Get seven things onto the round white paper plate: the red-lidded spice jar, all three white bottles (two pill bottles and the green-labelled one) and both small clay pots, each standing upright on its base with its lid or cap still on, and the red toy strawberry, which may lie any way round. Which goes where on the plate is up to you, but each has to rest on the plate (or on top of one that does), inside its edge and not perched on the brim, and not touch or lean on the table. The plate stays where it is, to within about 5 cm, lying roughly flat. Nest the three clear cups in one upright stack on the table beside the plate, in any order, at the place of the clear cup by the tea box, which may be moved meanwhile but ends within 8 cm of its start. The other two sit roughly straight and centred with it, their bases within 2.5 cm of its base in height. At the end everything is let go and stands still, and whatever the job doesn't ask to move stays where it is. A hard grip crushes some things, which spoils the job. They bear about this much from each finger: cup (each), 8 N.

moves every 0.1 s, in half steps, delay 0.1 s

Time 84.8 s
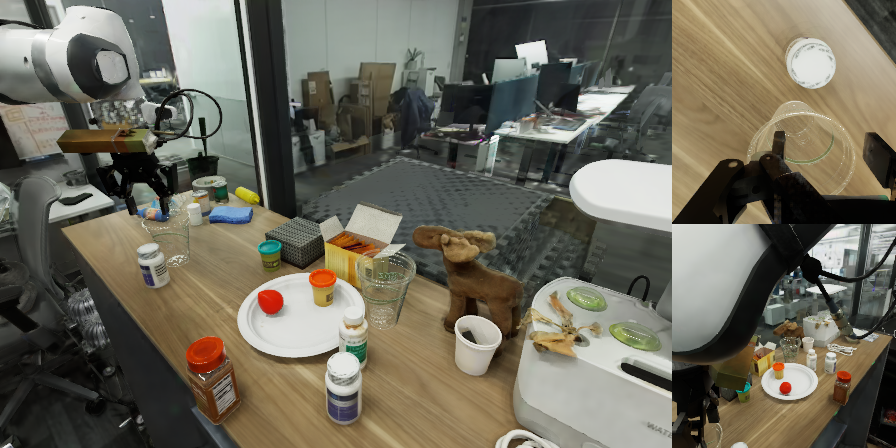C527 R408568406499600500400499497055e404452298

R506548444500512498500
R504538472500506498500
R504518492
R504504502
R506498506
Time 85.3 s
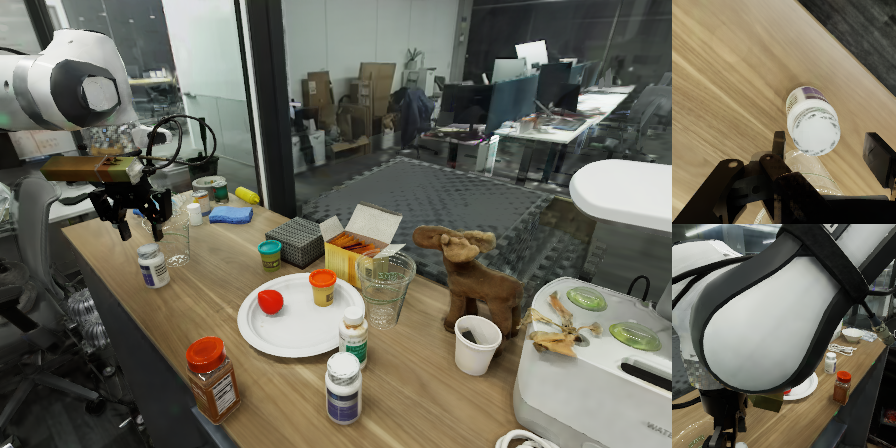C527 R408576396499600499400499503055e403449294

R506498506
R506498506
R506498506
R506498506
R504498506
R502498504
R502498504
R500498504
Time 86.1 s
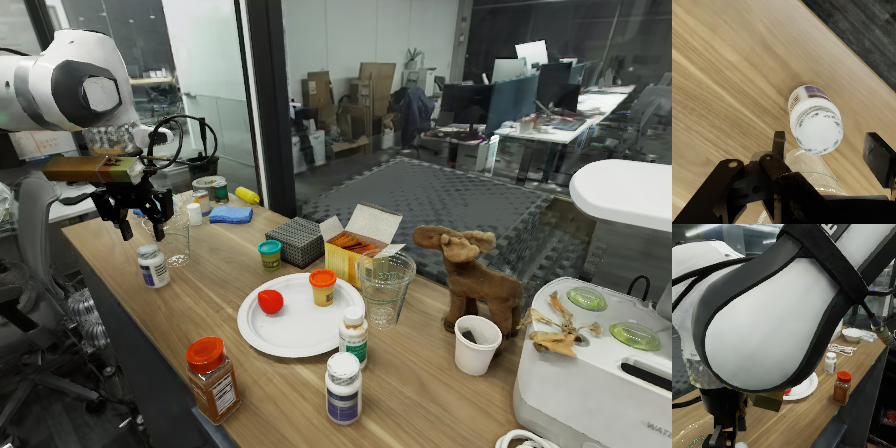C527 R409576396499600500400499504055e403449294

R500498504
hold
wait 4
R500510500
R500518500
R500534502
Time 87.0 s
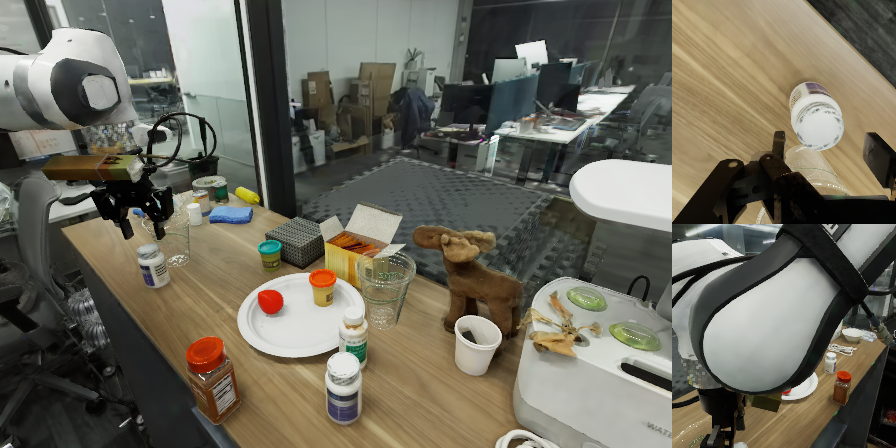C527 R409575397501600500400501503055e403449295

R500550504
R498554506
R496552508
R496540510
R496528510
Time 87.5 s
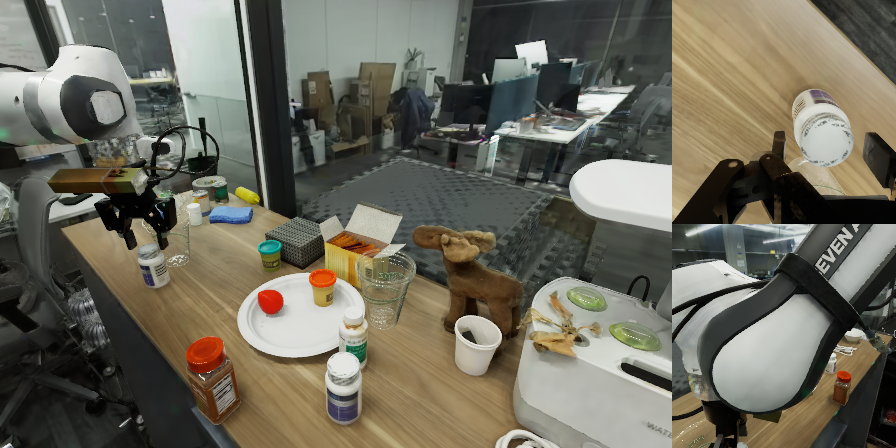C527 R409581396501600499400501503055e404451297

R498518510
R498512510
R498510510
R498512510
R498510508502500502460
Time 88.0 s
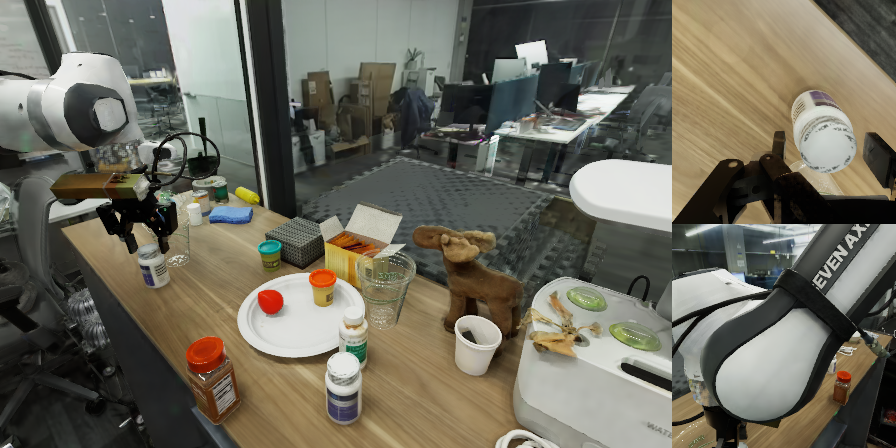C527 R409583397501600499400501503055e405452298

R500508506502500502460
R500502504500500502460
R500496502500500502460
R500484494500500502461
R500470488500500502461
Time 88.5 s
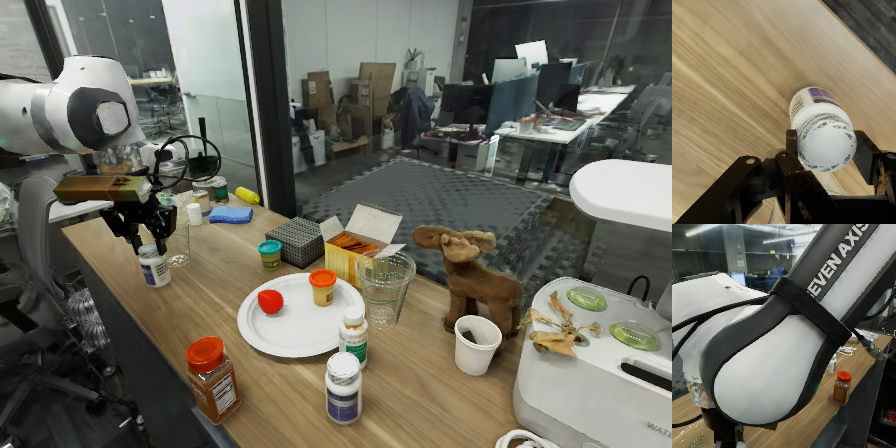C527 R409584398500600500400500503039e405452299

R520438478500508502461
R538408466498514502490
R590388446498530502490
R630378431496544502490
R662406419498556502490
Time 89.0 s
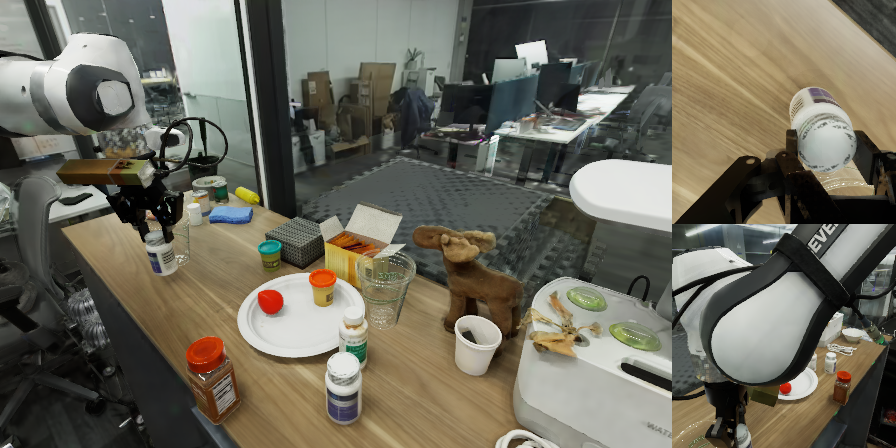C527 R417575397501600501401501512039e405449295

R674440413498560504490
R672470411498562506490
R666490413496564508490
R660494417496564508490
R658492427498564508490
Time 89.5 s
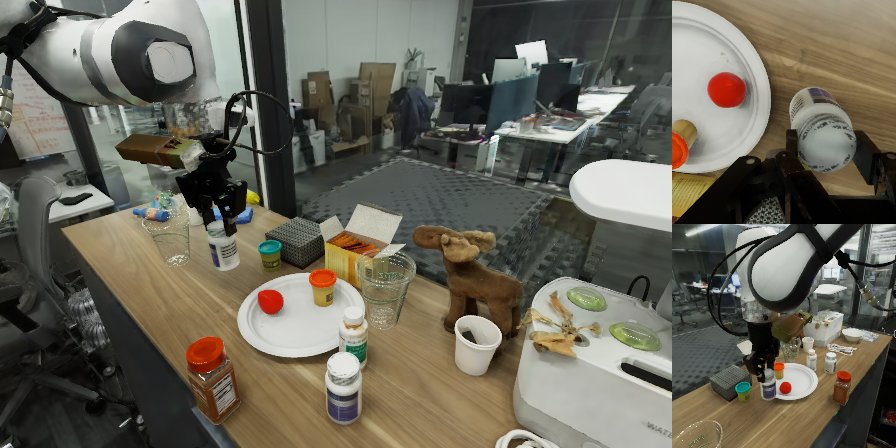C527 R454566384503600501413502549039e410446286

R660492437500564508490
R662494443500564508490
R656500449500562508490
R648506455500558510490
R604516470500542510490
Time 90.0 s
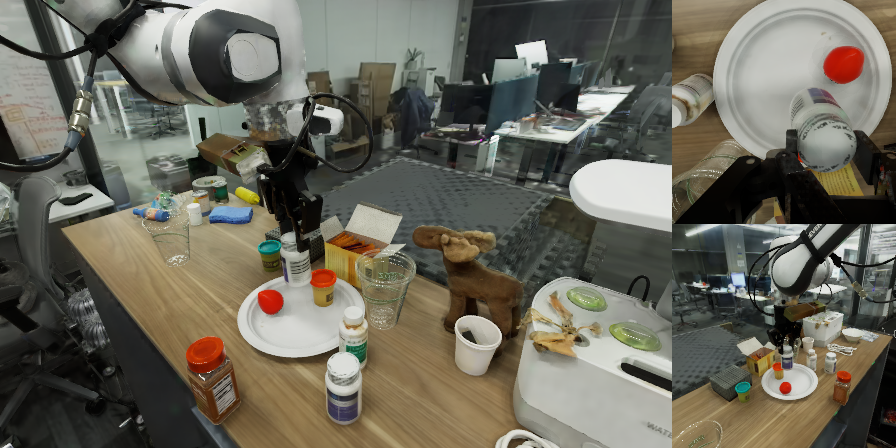C527 R489565370504600500439502579039e418449285

R564522486500530510490
R522518500500516510490
R496508506500508510490
R486498506502504510490
R484492504502504508490
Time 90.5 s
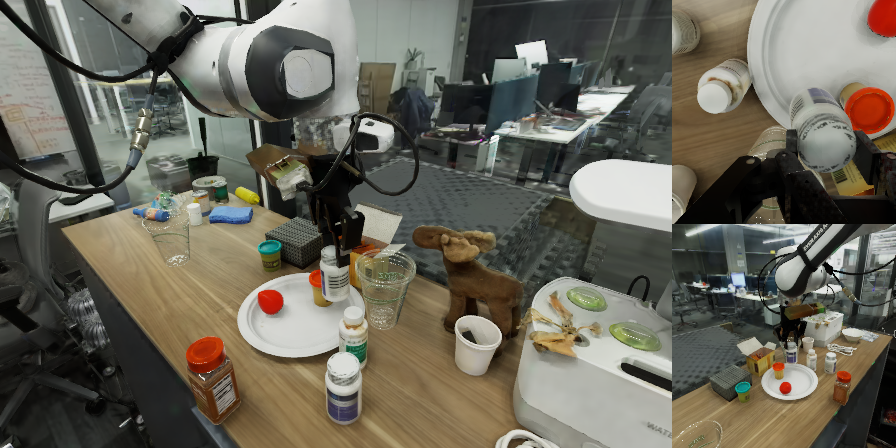C527 R502569367504600499452502588038e425453288

R484490502502504508490
R482492502502502508490
R484492500500502508490
R488494498
R494494498
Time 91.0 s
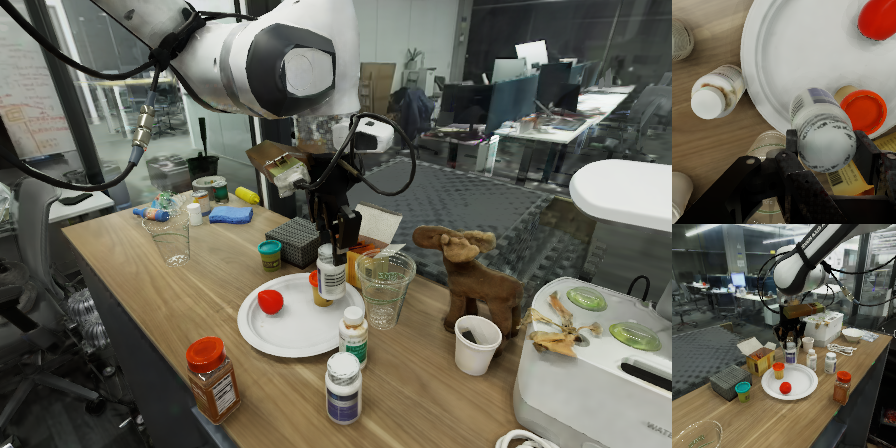C527 R500568368501600500453501588038e425453288

R498496496
R500498496
R500498496
hold
hold
